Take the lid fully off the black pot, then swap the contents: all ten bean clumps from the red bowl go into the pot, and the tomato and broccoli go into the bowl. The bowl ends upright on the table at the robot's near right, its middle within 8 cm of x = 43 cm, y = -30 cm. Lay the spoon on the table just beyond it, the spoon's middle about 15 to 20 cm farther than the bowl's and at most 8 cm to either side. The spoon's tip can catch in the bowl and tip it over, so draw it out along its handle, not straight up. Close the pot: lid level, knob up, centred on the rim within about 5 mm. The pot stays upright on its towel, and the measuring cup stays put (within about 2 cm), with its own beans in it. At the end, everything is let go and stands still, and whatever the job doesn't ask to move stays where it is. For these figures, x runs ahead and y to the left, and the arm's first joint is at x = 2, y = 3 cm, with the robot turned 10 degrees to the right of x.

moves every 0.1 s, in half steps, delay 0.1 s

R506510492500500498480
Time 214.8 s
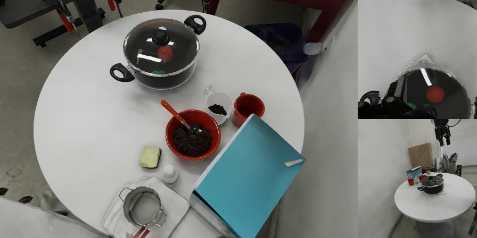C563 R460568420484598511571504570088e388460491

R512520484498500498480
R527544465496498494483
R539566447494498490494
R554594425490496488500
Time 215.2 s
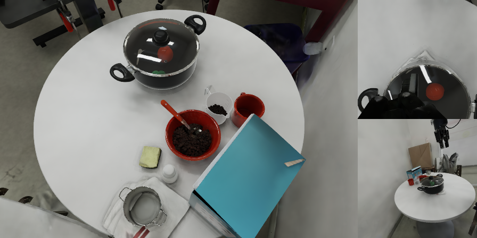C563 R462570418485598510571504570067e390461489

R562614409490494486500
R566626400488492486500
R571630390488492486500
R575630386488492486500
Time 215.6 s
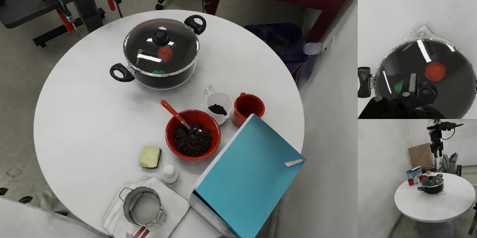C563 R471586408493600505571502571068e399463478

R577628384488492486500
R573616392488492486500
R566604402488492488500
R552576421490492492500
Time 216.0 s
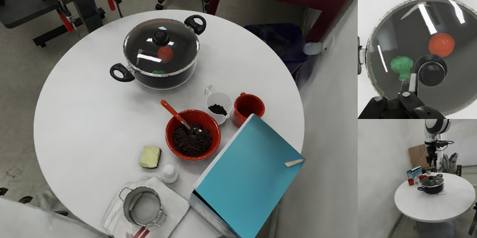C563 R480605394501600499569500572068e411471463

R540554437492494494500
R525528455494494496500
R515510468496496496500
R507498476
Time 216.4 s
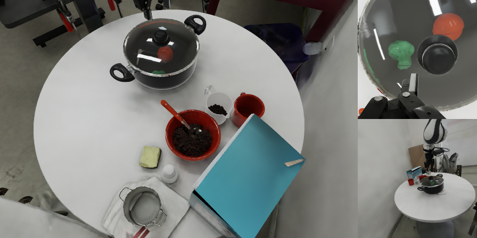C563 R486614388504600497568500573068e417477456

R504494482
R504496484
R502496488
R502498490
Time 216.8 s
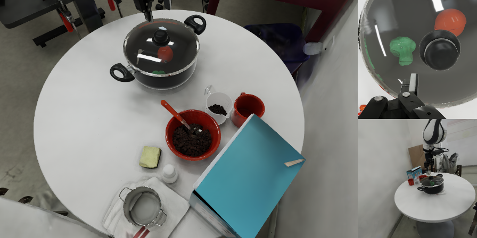C563 R486613386504600496568500574068e417478455

R502500494
R502502496
hold
hold
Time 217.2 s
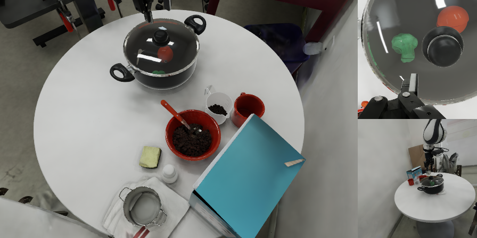C563 R486613385505600496567500574068e417478455

hold
hold
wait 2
R494510506492500494500
R490520512486500486500
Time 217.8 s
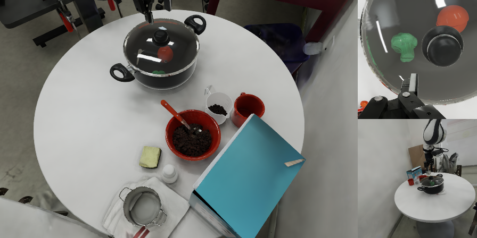C563 R487614385505600495567500574068e417478454

R482546520477500475500
R473566527471500467500
R479570522479500475500
R486568514488502486500
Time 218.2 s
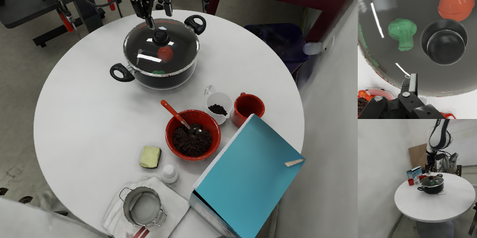C563 R486622386520596482566500575068e418480452

R496556500494502496500
R500546492
R500540490
R500538492
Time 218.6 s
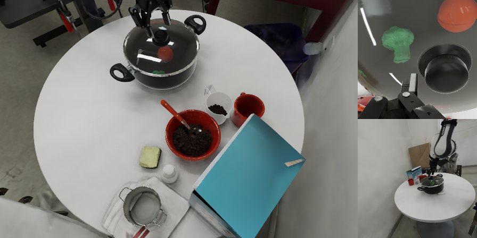C563 R486629387523595481567499575068e420484449

R500526494
R500516494
R500506494
R498500494
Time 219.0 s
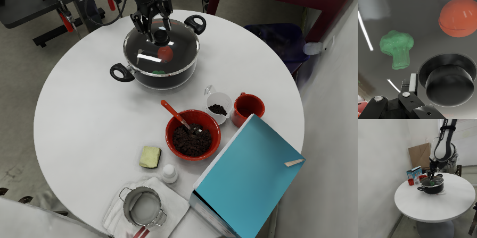C563 R486633387523595481567499575068e422487447

R496498496
R496498496
hold
hold
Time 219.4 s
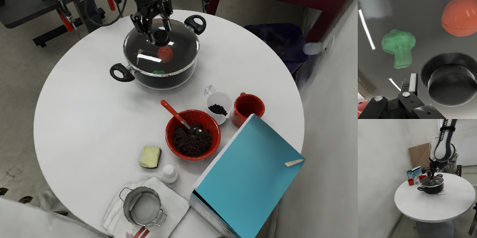C563 R486633386522595480566500575068e423487447

hold
hold
hold
hold
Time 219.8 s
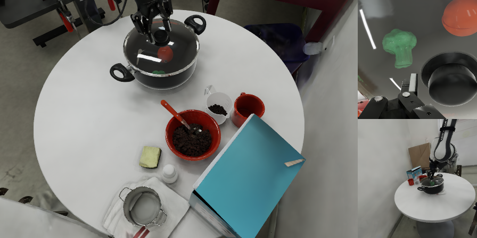C563 R486633386522595479567501575068e424487448

R498498502500500498460
R500498502500500498460
R498498502500500500460
R498500504502500500460
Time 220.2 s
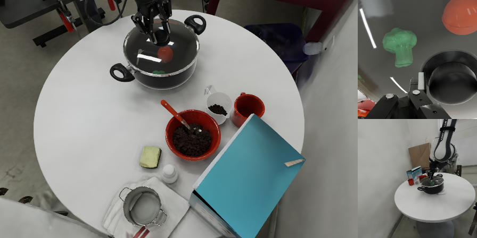C563 R486633386522595479567501574049e423487448

R498500504502500500460
R498500504502500500460
R498488504502500500460
R498476504
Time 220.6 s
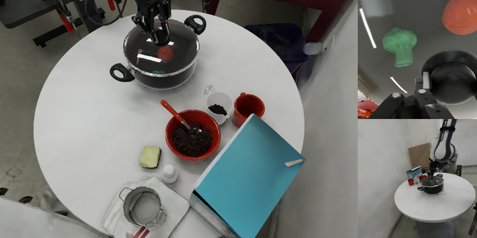C563 R486633386522595479567501574045e423487448

R500448504
R502420504
R528404505
R550396507
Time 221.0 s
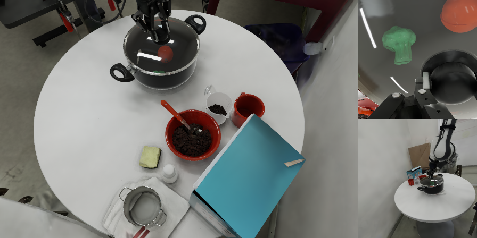C563 R487630386522595479567500574045e422485449

R590416512
R626442515
R660464516
R680480510
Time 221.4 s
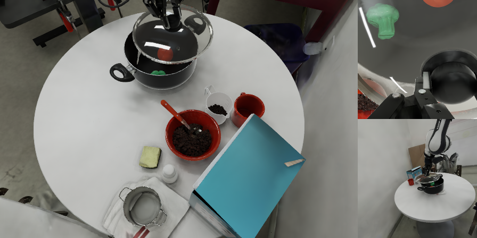C563 R499620388523595480567499574045e423482454

R692492503
R698500495
R700502491
R700502489
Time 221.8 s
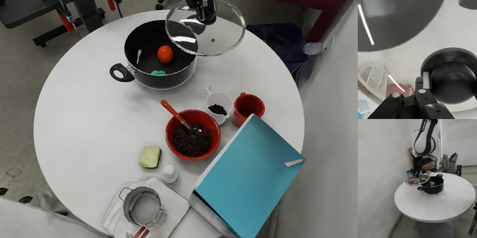C563 R524618393523595481567498574045e434489457

R694506487
R688510489
R658538486
R630564485
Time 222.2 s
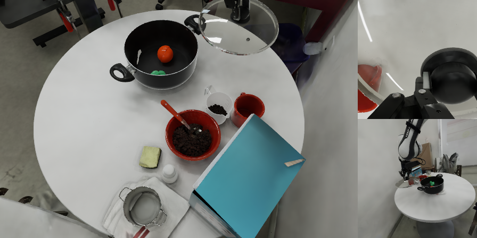C563 R550620395523596482567498574045e446502458

R584604482
R550632481
R526642481
R520638482494498498490
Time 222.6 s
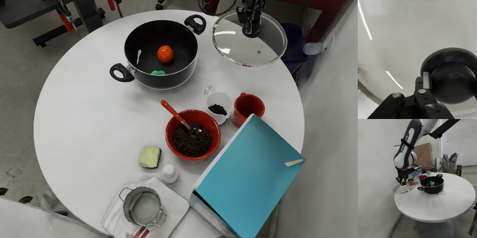C563 R559635395521596482567499574045e453520457

R522608485494498496490
R526580485494498496490
R528552485494498494490
R530534485494498494490
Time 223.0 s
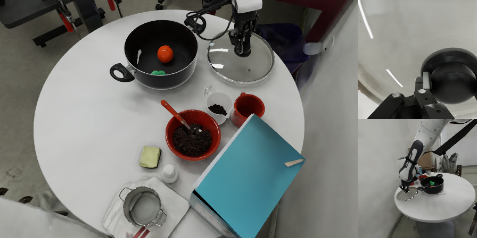C563 R557656395520596482567500574045e456535455

R528524487494498494490
R526522487494500496490
R524512489494500496490
R520506490
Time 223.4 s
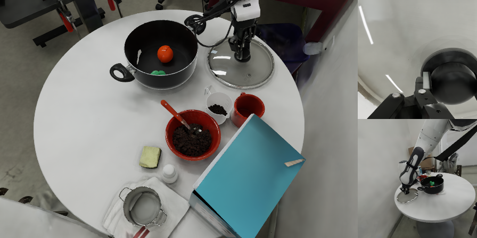C563 R559660394521596481567500574045e456541455

R518504494
R516504496
R514504498
R512504498
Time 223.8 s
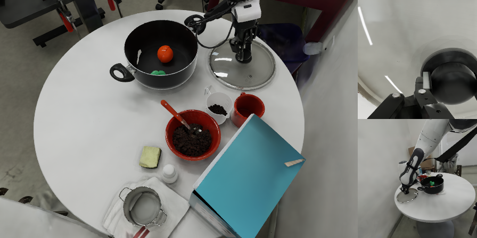C563 R559661393522596480567500574045e456542455

R510504500
R508502502
R504502502
hold
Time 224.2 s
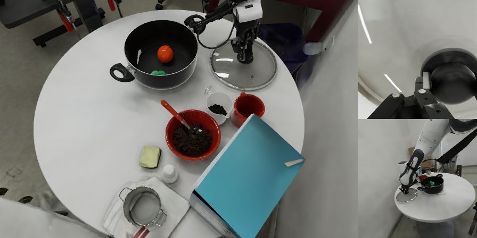C563 R561661392523595479567500574045e456544455

hold
R496502502
R496502502
R496502502
R496502502
R496502502
R496502502
R496502502
R496502502502498502517
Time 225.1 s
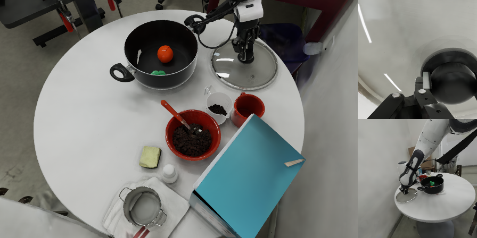C563 R562661393523595479567500574045e456544456

R496502502502498502517
R496502502502498502517
R496502502502498502516
R498500500500498500508
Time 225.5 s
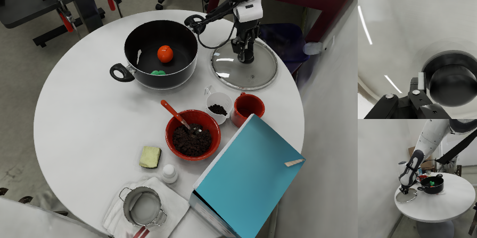C563 R561661393522595479567501574062e456544456

R500496500
R502494498
R502494498
R502494498
R502494498
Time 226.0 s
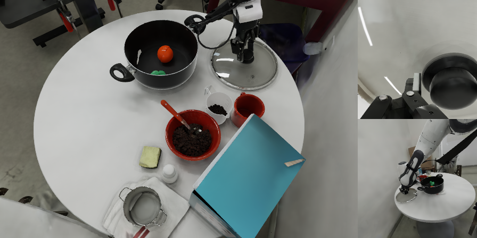C563 R561662393522595479567501574062e456545456

R502494498
R502496498
R500480498
R498468498
R490432494
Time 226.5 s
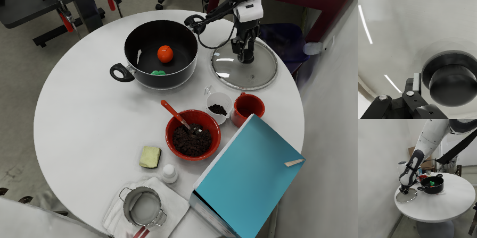C563 R561660393522595479567501575062e456543456

R482404494
R456378479504500502500
R433362468
R391380449506496506500
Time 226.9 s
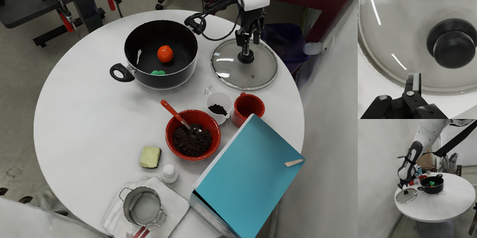C563 R561647389524595478566501575062e455534454

R361402439508494506500
R338432428510492508500
R328452422510492506500
R330464420510492504500
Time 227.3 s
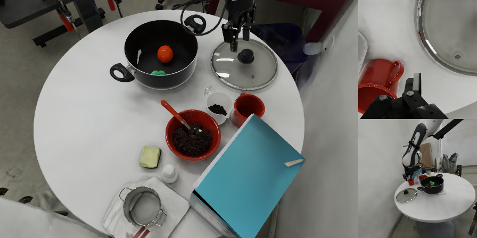C563 R544632374521595479565502576062e447516448

R336468420508492502500
R342470420508492500500
R348470418506492500500
R352474418506494500500
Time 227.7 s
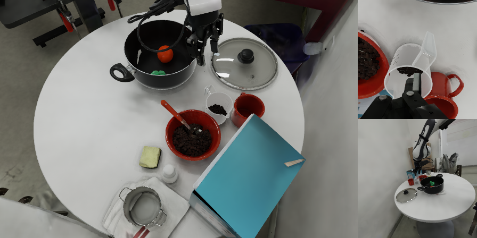C563 R518628358519597482562502579062e434507439

R358480419506496500500
R374486429506496498500
R389492439508496498500
R421496460508498498500
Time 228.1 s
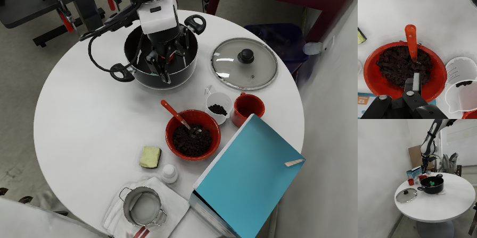C563 R496625342518597483559503580062e422504432

R447496477508500498500
R478496495506500496500
R500496506506500496500
R508496510506500496500
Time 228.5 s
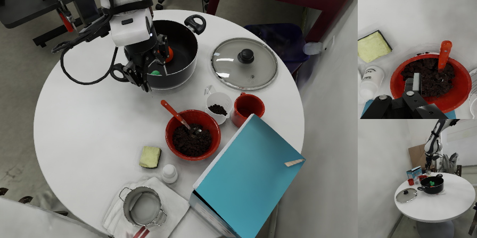C563 R486625336518597484559503581062e417503429

R508496510506502496500
R504496508506502498500
R502496508506502498500
R502496504
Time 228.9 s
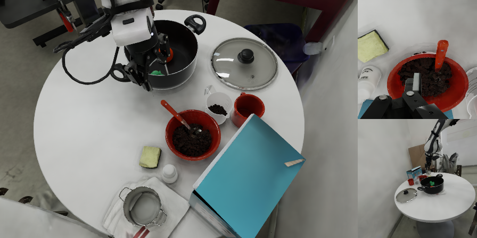C563 R487625337518597485558501581062e416503429

R502496502
hold
hold
hold
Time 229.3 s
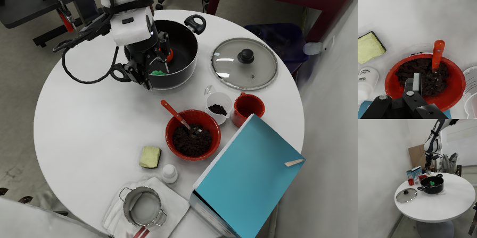C563 R487624337519597486559500581062e416503430

hold
hold
R504514496498500500484
R506526494498500500484
R514558488498500500487
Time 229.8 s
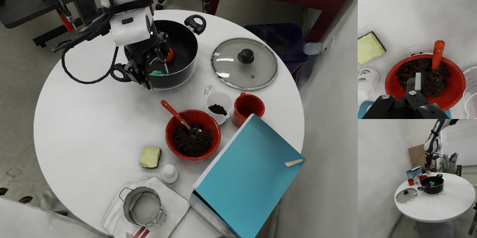C563 R487625337519597487559500581048e417504429

R520586482
R527604477
R533612471
R533600469494500498500
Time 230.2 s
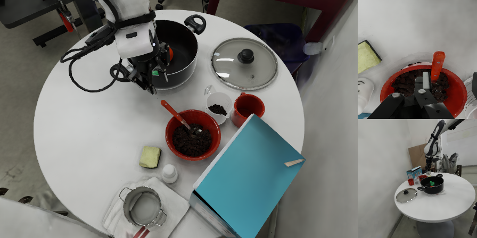C563 R488635338518598489559498581046e418510427

R531584467492500498500
R529570467490498498500
R527560469490498500500
R525554473490498500500
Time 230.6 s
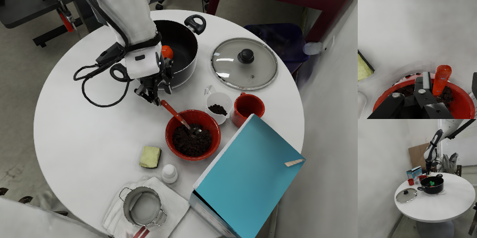C563 R490645336519598490559497581046e420519424

R523552475490500500500
R517540478492500500500
R512528480492500502500
R510520482492500502500
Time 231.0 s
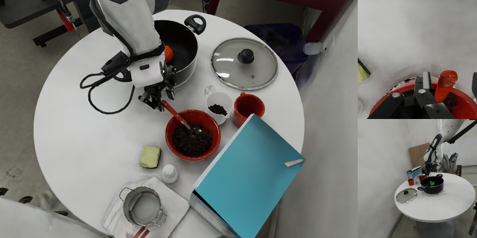C563 R491650335520598490559497581046e421525423

R510514486492498502500
R508512488492498502500
R506514490492498502500
R504514490492500502500
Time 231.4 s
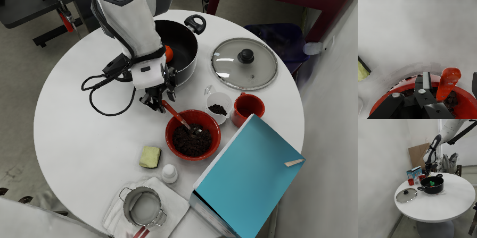C563 R492651334520597489559497581046e422527423

R502512492494500502500
R500506494
R500502496
R498498496
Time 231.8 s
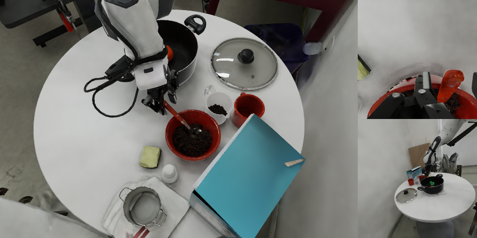C563 R493652333519597487558500582046e423528423

R498496498
hold
hold
hold
